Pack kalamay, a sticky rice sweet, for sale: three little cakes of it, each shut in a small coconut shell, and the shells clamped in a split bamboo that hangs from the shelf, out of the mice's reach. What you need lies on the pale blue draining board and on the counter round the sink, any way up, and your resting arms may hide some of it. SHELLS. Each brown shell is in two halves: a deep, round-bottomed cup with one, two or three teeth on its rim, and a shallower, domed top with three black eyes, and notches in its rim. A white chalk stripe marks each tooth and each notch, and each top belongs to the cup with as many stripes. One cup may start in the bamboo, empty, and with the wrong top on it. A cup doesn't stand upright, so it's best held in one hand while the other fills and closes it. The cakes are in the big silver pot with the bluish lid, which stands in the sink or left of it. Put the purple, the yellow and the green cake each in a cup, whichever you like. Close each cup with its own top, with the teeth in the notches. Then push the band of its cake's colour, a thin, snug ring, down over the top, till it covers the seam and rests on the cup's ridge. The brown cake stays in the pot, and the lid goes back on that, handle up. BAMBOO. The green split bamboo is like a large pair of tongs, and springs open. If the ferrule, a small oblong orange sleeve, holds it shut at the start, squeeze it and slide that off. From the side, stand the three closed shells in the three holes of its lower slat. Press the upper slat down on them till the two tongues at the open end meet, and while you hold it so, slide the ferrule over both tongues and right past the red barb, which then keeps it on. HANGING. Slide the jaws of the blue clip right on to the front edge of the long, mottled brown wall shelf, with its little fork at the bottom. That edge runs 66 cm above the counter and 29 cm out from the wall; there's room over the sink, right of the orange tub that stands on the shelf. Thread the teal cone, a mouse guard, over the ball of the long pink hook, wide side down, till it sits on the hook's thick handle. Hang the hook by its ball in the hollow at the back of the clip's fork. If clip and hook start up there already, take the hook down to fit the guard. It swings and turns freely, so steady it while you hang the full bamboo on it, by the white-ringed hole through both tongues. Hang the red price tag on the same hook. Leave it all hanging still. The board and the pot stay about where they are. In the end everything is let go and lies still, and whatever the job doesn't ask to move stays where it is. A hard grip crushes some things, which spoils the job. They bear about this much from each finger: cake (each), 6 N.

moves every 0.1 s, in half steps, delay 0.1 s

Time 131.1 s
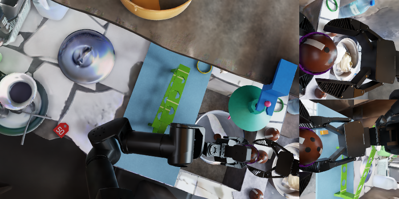C579 R617740236417549527532501595082e661725135 L622748235585551489486502401060e493736241

R513484497
R511484497
R514480495
R511484497
R511482497e514482495
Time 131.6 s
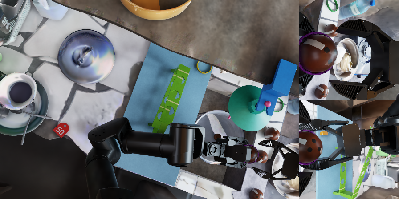C579 R620735235418549528532500595082e662723134 L622748235585551489486502401060e493737241

R514478493e516478494
R513486497
R511488497
R514482493
R513486497
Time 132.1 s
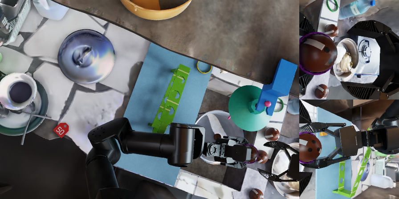C579 R623731234417549527532500595082e664720134 L622748235585551489486502401060e493737241

R504494499
Re505490495
Re505490495
hold
hold
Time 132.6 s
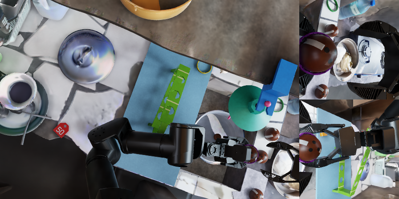C579 R624730234418549527532500595082e666718134 L622748235585551489486502401060e493737241

hold
R493510502495500486500
R486520505492498473500
R485510500495496480500
R485510500494496484500
R485516502493498480500
